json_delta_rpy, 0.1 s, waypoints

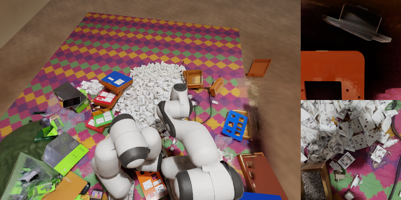R 331 -198 314, -1 0 -100, -2 -100 0, 77. L 90 -43 38, -24 -1 -97, 31 -95 -7, 47. Camera -188 -7 1265, 56 -4 -82, -9 -100 -1

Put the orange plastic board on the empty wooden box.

{"left": {"position": {"x": -0.5, "y": -0.5, "z": -20.3}, "rotation": {"roll": 0.1, "pitch": 0.2, "yaw": -0.1}, "grip": 0.58}}
